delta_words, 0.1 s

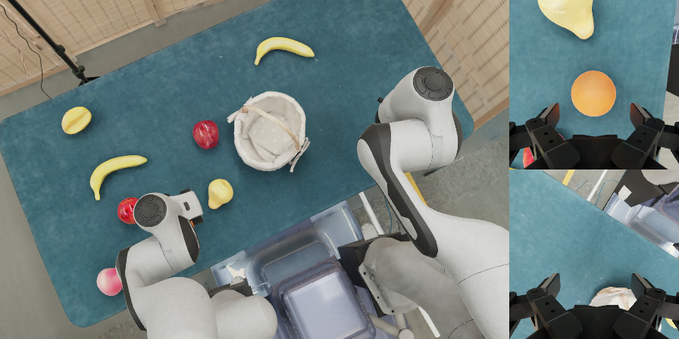R 304 1030 288, -1 100 1, -55 0 -84, 85. L -211 1219 84, 0 100 0, 41 0 -91, 85. Camera 1332, 0 98 19, 100 0 0

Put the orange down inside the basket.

R right 2 up 1 tipright 1 open 1 L up 1
